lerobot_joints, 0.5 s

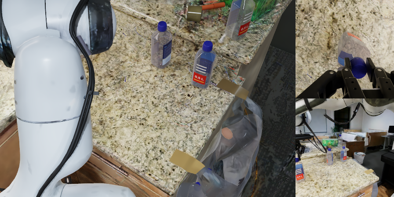R joints 30 34 11 -77 -6 110 22, 566 437 178, -2 -1 -100, -33 94 -1, 31. Camera -97 -211 874, 54 29 -79, 47 -88 0
{"j1.pos": 29.7, "j2.pos": 34.5, "j3.pos": 10.5, "j4.pos": -77.2, "j5.pos": -6.0, "j6.pos": 110.5, "j7.pos": 22.3, "grip.pos": 35}

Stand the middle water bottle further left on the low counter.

{"j1.pos": 29.6, "j2.pos": 34.0, "j3.pos": 10.4, "j4.pos": -79.6, "j5.pos": -6.2, "j6.pos": 113.5, "j7.pos": 22.4, "grip.pos": 70}
